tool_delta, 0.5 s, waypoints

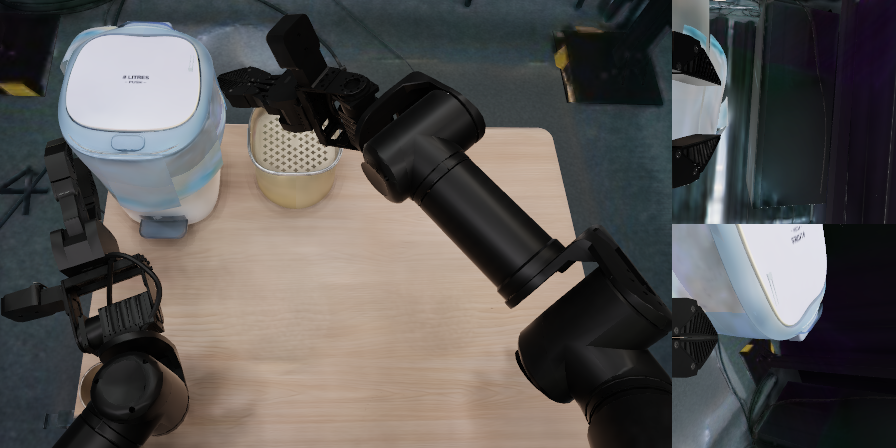R -113 671 524, -74 48 47, 53 0 85, 0. L -315 666 392, -34 -1 94, -5 -100 -3, 47. Camera 855, 6 91 41, 100 -7 0

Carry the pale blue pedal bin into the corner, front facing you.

R500497501506503499500 L497499501499494499499
